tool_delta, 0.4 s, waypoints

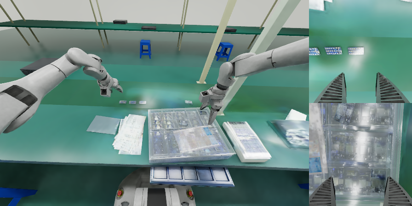R 358 560 462, 0 100 0, -10 0 100, 118. L -279 511 650, 0 85 53, -100 0 1, 71. Base. Camera 651, 1 69 72, 100 -2 0

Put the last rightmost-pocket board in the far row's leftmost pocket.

R495502507500499501501 L500500500500500500501 B500500500
